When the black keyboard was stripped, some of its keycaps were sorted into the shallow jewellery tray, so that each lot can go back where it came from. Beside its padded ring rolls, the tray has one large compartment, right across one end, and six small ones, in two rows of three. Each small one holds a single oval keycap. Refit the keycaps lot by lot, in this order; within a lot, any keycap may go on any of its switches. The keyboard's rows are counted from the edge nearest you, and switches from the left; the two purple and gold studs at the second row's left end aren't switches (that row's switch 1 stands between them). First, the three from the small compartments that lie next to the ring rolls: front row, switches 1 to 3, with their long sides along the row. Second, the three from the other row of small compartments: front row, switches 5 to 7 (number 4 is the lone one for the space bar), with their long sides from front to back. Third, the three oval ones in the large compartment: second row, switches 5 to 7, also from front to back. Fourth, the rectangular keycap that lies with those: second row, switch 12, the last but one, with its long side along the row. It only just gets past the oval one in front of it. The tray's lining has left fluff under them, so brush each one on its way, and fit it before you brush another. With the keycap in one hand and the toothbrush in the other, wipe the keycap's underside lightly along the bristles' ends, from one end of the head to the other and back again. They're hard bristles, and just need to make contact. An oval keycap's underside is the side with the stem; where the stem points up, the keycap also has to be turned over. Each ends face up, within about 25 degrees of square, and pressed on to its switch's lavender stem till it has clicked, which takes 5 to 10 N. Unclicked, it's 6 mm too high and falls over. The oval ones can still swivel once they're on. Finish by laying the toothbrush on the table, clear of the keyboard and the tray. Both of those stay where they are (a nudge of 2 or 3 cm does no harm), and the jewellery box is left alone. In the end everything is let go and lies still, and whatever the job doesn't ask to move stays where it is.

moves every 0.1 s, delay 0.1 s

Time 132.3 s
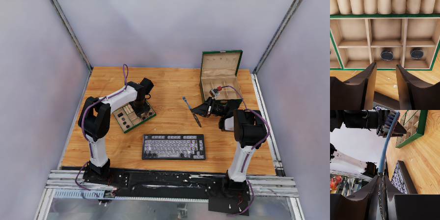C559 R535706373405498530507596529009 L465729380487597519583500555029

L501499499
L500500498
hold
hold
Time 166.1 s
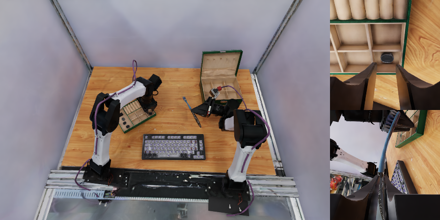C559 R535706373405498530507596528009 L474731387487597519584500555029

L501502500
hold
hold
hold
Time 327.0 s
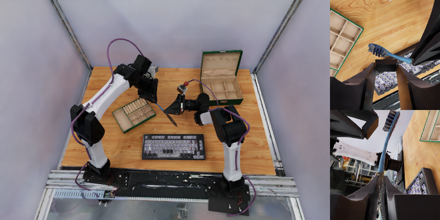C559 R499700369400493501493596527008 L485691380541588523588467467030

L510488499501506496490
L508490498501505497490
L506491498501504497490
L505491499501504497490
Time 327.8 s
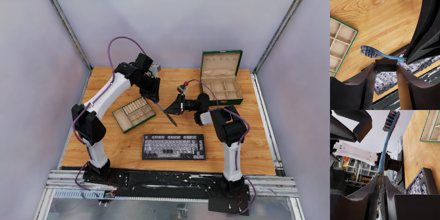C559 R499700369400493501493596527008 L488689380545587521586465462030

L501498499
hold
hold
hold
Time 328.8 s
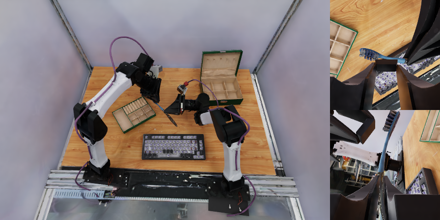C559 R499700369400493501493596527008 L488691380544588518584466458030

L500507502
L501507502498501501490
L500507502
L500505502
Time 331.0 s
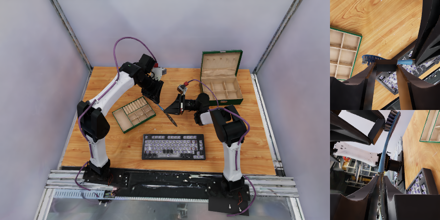C559 R499700369400493501494596527008 L488694381545588514576471441030

L490504510515524507490
L490504510515524508490
L491503510515524508490
L491503511515524508490
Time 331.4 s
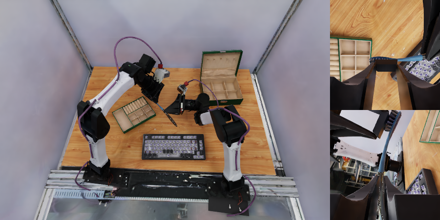C559 R499700369400493501493596527009 L487695382544589514561481423030

L491502511515524508490
L491502512515524508490
L491502512516524508490
L492501513516524508490
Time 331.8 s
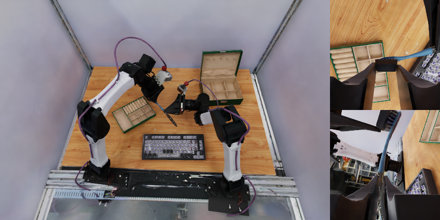C559 R499700369400493501494596527009 L485695384544589514542493409030

L493501510512517507490
L493501508509510506490
L493501507506505505490
L494502506505502504490
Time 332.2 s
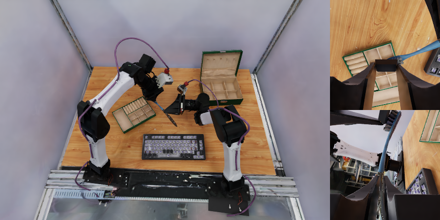C559 R499700369400493501494596527009 L485695386544589514526502403030

L494502505504500504490
L494502505503499504490
L494502505503499504490
L495501504502499503490
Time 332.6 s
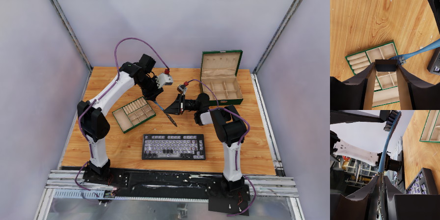C559 R499700369400493501493596527009 L484695386543589515524504403030

L497501502
hold
hold
hold
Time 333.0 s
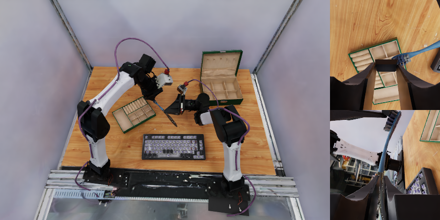C559 R499700369400493500493596528009 L483696387541590516524507403030

hold
L500500500501503500490
L500500501503506500490
L500500501503506500490
L501500500502504500490
L501500498498496498490
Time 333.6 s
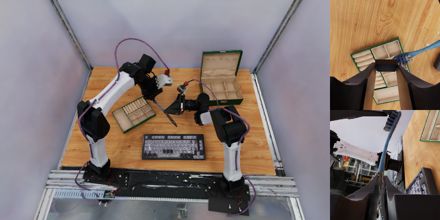C559 R499700369400493501493596527009 L483696388541590517521508403030

L502500495494489497490
L502500493491483496490
L504500491489479494490
L505500490487477493490
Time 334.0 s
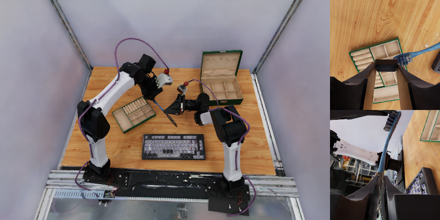C559 R499700369400493500493596527009 L483696388540590518528506404030

L506499488486476492490
L507499487485475492490
L509499487484475491490
L509498486484475491490
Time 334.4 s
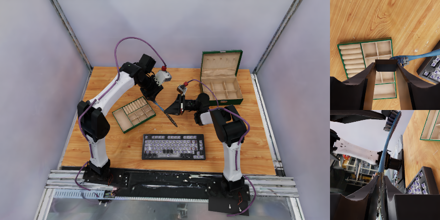C559 R499700369400493500493596527009 L483696386539590519548498412030

L510498487484475491490
L511497486484475491490
L511497487484475490490
L512497487484475490490
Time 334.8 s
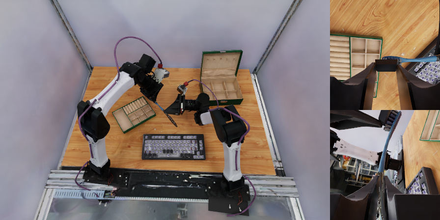C559 R499700369400493500494596527009 L484696385539590519566487426030

L512496487483475490490
L513496487483475490490
L513496488484475490490
L513495488484476490490
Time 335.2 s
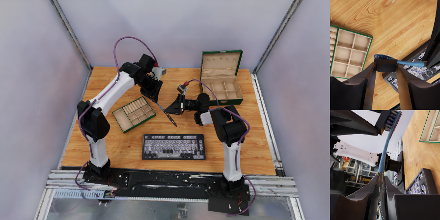C559 R499700369400493501494596527009 L486695383539590519580477445030

L513495489484476490490
L511496490487482491490
L510496491490488493490
L508497491492494494490
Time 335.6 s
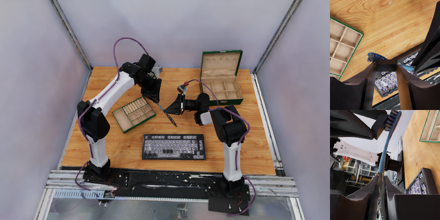C559 R499700369400493501494596527009 L488695383540590519588469464030

L507497491493497495490
L507497491494498495490
L507497492494498495490
L506497492495499495490
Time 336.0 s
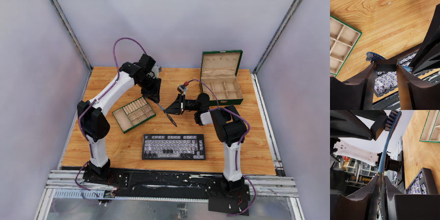C559 R499700369400493501494596527009 L488694383540590519589467468030

L506498492496500496490
L504498494497501497490
L501499496
L500500497
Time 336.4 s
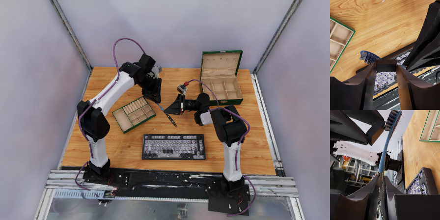C559 R499700369400493501493596527009 L490694381543589517588463470030

L499501498
L499501498
L498501499
L497501499
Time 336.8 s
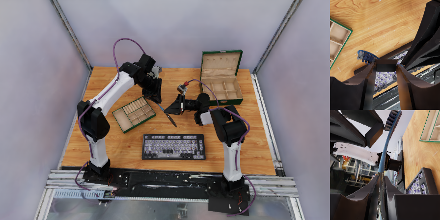C559 R499700369400493501493596527009 L491693381545588515587461470030

L497502500
L497501500
L497502500
L497501500
L497501500500499502490
L498501500499497502490
L496487497502497499490
L495472495506496497490
R505503508504505498492 L504480485506495499490
R512506516508509495492 L513488477506494501490
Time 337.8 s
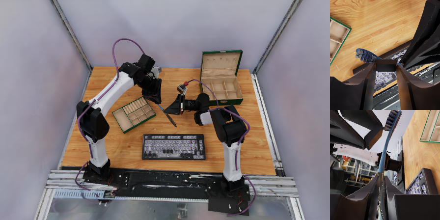C559 R498700369400493501493596529009 L490693379545588515587461471030

R515509518508510493492 L520496477506494502490
R520510521509511491492 L526501481507492502490
R524512523510512490492 L526503487509490502490
R524515521508511490492 L524501491510489501490
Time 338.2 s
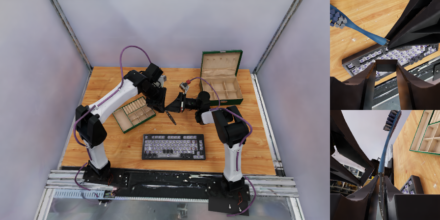C559 R500700374401495510500592540009 L495696367539591513590466473030

R525518519508510488492 L526499491510489501490
R526519517508510487492 L528498490511489500490
R525518514507509487492 L527497493510489499490
R528517512508508486492 L528501490509489500490
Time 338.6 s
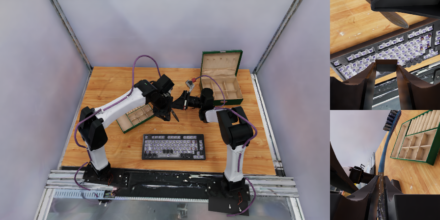C559 R505704381402503521513586549008 L502702358532594515593472476030

R530519510508507484492 L529502490509488500490
R529520507507506485492 L527504492509488501490
R530520505507505484492 L529511489508488502490
R531521502507504483492 L529517489507488503490
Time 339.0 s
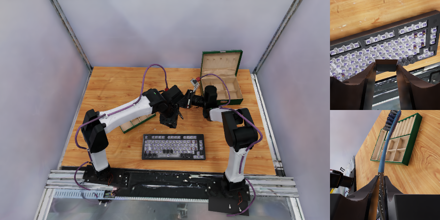C559 R512707386406512532529577556008 L509704349528594520595476479030

R530520500506503484492 L528516492506488503490
R532519497506502483492 L530515490506489503490
R534519495506502483492 L532512489507488502490
R532518493504501484492 L531506491508489501490
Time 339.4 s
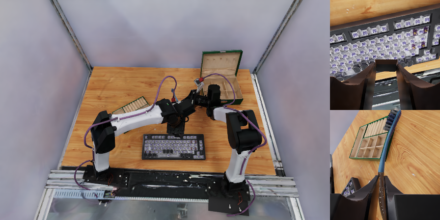C559 R519711388411522539544566561008 L516712341519596521597484484030

R533519490504500483492 L531506488507489501490
R534521486503498482492 L530507487507489502490
R532520484502497483492 L528507489507489502490
R536521480502496481492 L527512487507489504490
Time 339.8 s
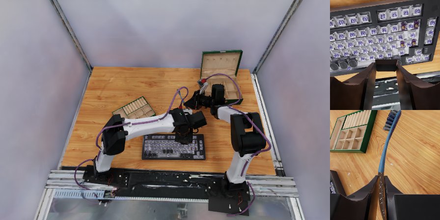C559 R528715389417533545556552565008 L524718333514596523599488489030

R538521477503495479492 L525515486506489505490
R531517478501495483492 L520510494506491504490
R533517473501493482492 L511511501506492504490
R535519468500491481492 L504510508505494504490
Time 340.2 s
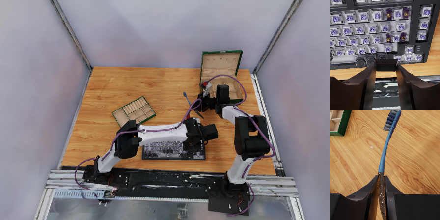C559 R538718388425546547564535569008 L531724325507597524600495494030

R540520462499489478492 L503504511506495502490
R543519457499487477492 L505499513506496500490
R538520454497486478492 L506495513506497499490
R531520453496485482492 L506493513506497498490
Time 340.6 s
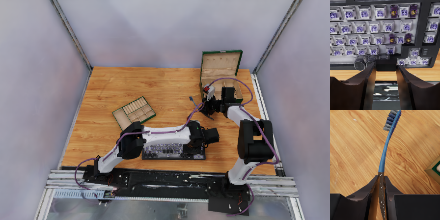C559 R549720383434559546565515574008 L530728324502597524600499496030

R525520455494486486492 L506493512506497498490
R516518461493489492492 L506493512506497498490
R509520467492492496492 L506494511505498498490
R503521471492494500492 L504496508504499499490
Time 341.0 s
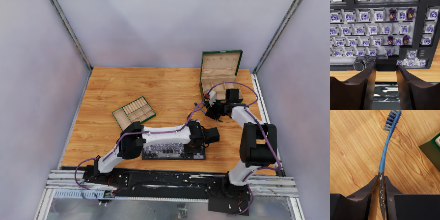C559 R557723378441569542559502580008 L531727326503596527600498497030

R501521474493496501492 L501500505
R500521476492497503492 L499502503
R501519479493497503492 L499501501
R500517483494498504492
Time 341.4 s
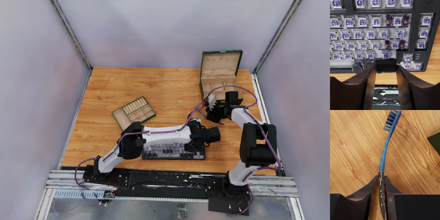C559 R558727375443572539557501582008 L532726327503595530600497497030

R500519483494498504492
R500522482493498504492
R500520482492498504492
R499518482492499505492
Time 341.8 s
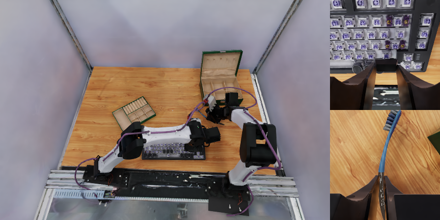C559 R559728374443572540556498583008 L532726327503595530600497497030

R499515482492499505492
R498514482492499505492
R498513482492499505492
R498513482492499506492
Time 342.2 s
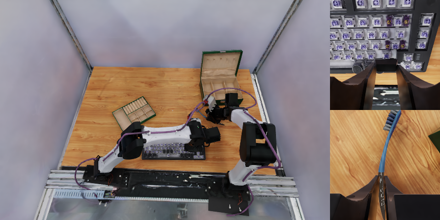C559 R559729374444573539556498583008 L532726327503595530600498497030

R497512483492499506492
R495508486494499505492
R494503491496498504492
R494499495498498503492
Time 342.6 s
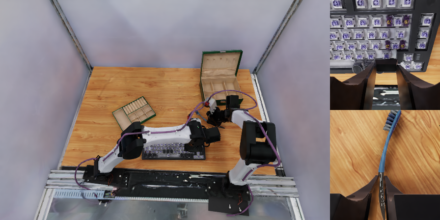C559 R560733371442573536556504583008 L532726327503595530600498497030

R497498498
R498498500
R500498502
R501499503
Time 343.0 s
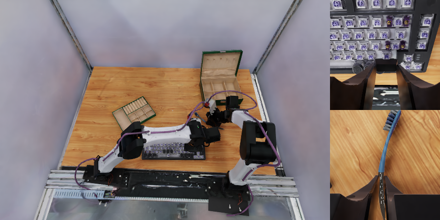C559 R559733369440573533555507583008 L532726328503595530600498498030

R501498503
R501498503
R501499503
R501498503
R501498503
R501499503
R501499503 L500506499499500501490
R501499503 L500511498499500503490
L500515499
L501517499
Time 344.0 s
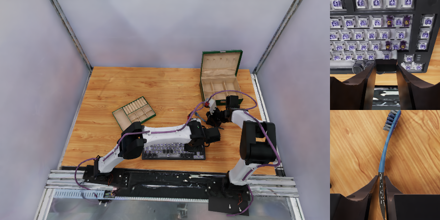C559 R559733370440572534555507583008 L532727327502596529600499498030

L498521498499500503490
L494525499500500505490
L489534498499500508490
L484543497498500511490
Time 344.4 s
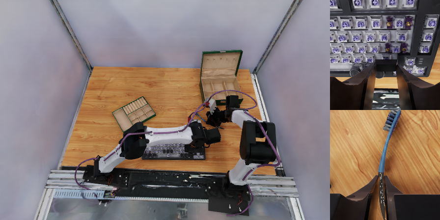C559 R559733370440572534555507583008 L532730327501596528600500498030

L479552496498500514490
L474560495497500517490
L474559495497500517490
L475558495497500517490
L483542497498500511490
L492525499499500506490
L496515500500500503490
L500505500501500500490
L499506500
L499507500
L499507500
L499507500
L499507500
L499508500
L499507500
L499507500
L499507500
L499507500
L499507500
L499507500
L499507500
L495518500500500504490
L491528499499500507490
L484541497499500511490
L478554496498500515490
L478554496498500515490
L471564495497500519490
L464575494496500522490
L465575494496500522490
L466573494496500521490
L466570494497500521490
L467568494497500520490
L467568494497500520490
L467568494497500520490
L467568494497500520490
L467569494497500520490
L467568494497500520490
L467569494497500520490
L467569494497500520490
L466569494497500521490
L466569494497500520490
L500500500500500500490
L500500500
L500504501
L499506501
L499506501
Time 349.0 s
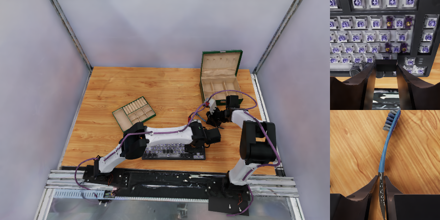C559 R559733370440573534555506583008 L532730327501596528600500498030

L499506501
L499506501
L495521500500500505490
L490535500500500508490
L490535500500500508490
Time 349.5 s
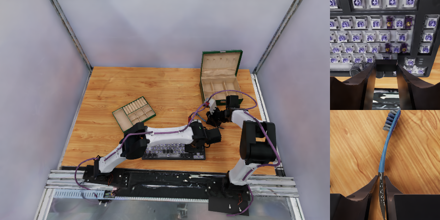C559 R559733370440573534555506583008 L532730327500596528600501498030

L483548498499500512490
L476561497498500516490
L474564497498500517490
L466576495497500521490
L468574495497500520490
L468573495497500520490
L469569496497500519490
L469569496497500519490
L469569496497500519490
L469569496497500519490
L469569496497500519490
L469569496497500519490
L469568496497500519490
L469569496497500519490
L469569496497500519490
L469569496497500519490
L469568496497500519490
L500500500500500500490
hold
L500504500
L499506500
L499506500
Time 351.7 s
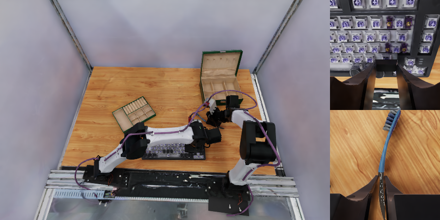C559 R559733370440573534555506583008 L532730327499596528600501498030

L499507500
L499507500
L499507500
L499505500
L499504500
L499503501
